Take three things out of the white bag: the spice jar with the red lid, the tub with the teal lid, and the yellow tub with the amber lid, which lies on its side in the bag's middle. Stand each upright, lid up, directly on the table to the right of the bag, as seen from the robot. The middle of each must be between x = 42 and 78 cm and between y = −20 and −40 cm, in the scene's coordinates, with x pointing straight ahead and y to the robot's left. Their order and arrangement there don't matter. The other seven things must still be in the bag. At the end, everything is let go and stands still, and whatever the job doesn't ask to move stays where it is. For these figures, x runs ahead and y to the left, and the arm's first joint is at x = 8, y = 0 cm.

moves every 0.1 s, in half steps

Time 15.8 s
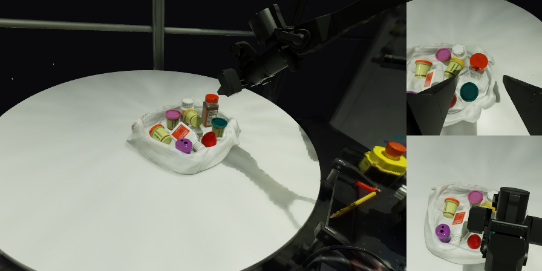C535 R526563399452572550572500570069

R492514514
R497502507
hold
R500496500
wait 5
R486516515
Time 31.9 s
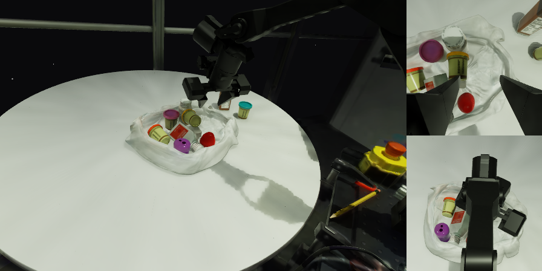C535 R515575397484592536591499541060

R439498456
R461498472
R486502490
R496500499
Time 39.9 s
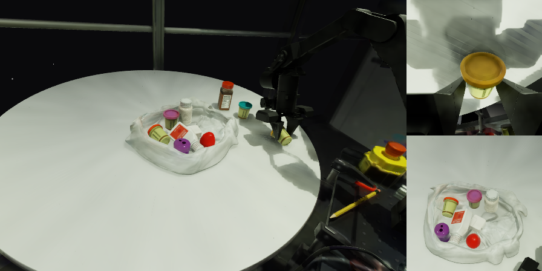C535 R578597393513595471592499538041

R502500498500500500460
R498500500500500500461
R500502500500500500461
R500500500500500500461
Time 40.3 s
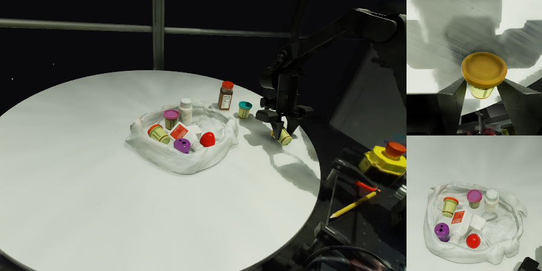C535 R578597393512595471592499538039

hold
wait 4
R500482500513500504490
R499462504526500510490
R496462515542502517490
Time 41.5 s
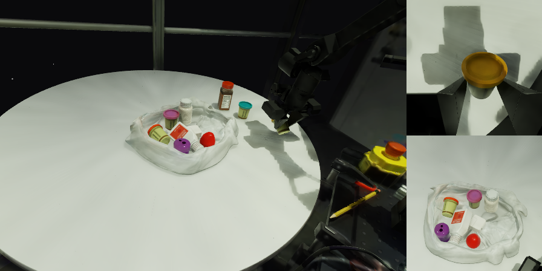C535 R576590400492598520593500537039

R487494541557500523490
R488496539557502523490
R488494539557502523490
R488494539557502523490
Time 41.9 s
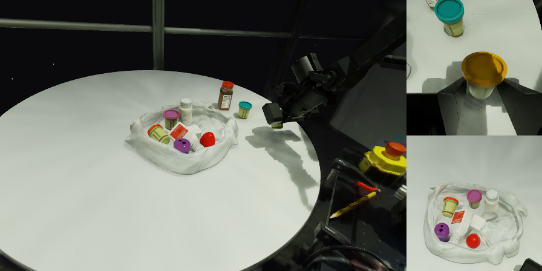C535 R573590408479580556593500536039

R490494536555500523490
R490498536554500521490
R490502534550500520490
R492518524533502515490
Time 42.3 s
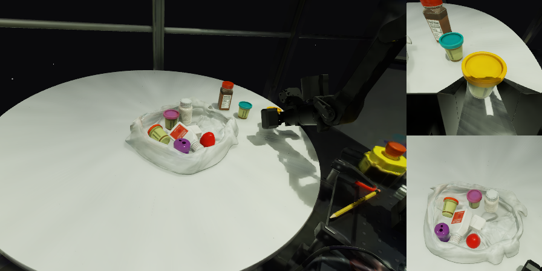C535 R572590414470555578594500535039

R494530513520500509490
R499532506507500503490
R501524504
R500512502
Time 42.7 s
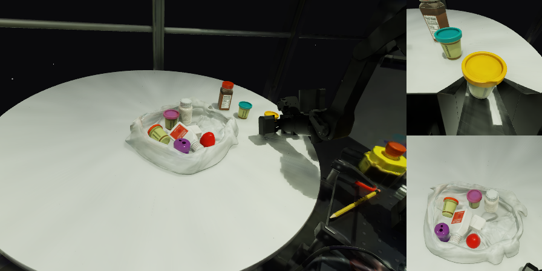C535 R571596416469547582594500535039

hold
hold
hold
R500502498500500500527
R500500500500500500527
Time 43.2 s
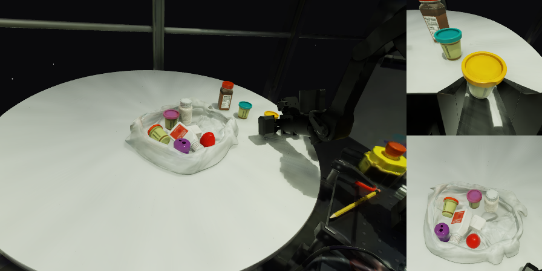C535 R571596416469547583594500535049

R502502500500500500526
R500500500500500500507
hold
hold
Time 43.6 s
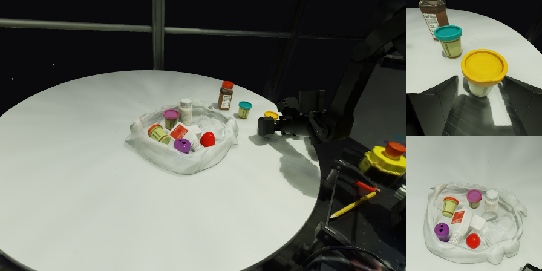C535 R571596416469547582594500535066

hold
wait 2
R508486478500500500510
R517470458500500500510
R518436454500500500510
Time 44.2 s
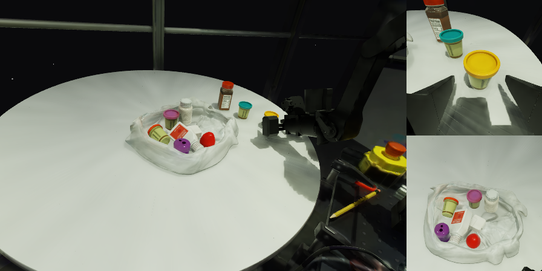C535 R573593412469547582594500535077

R516406463
R510416476
R505440485
R501470496
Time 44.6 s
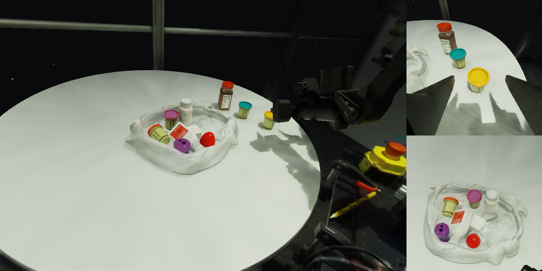C535 R575577408469547583594500535077

R502490498
hold
hold
hold
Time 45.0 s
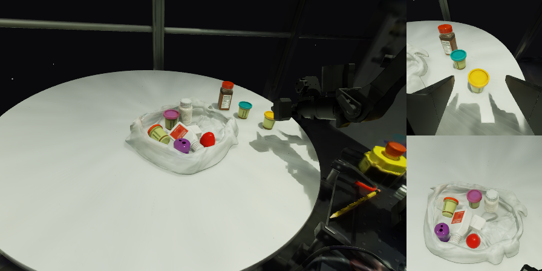C535 R575576407468547583594500535077

hold
hold
hold
hold
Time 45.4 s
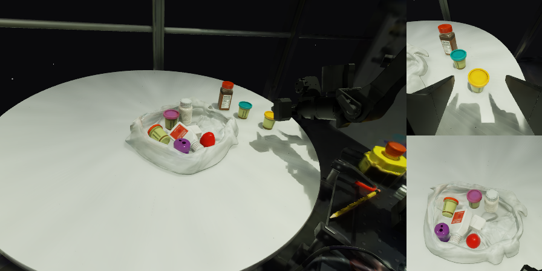C535 R575576407468547583594500535077

hold
hold
hold
hold
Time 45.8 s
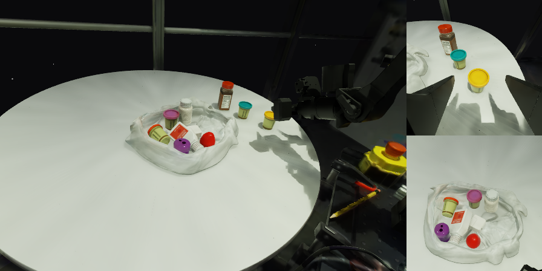C535 R575576407468547583594500535077

hold
hold
hold
hold
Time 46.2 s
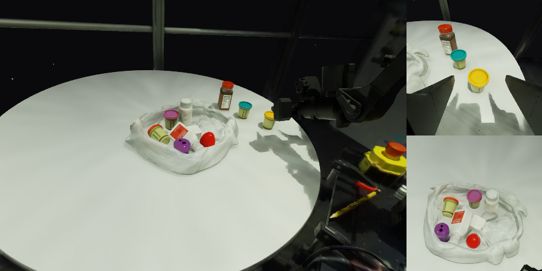C535 R575576407468547583594500535077

done
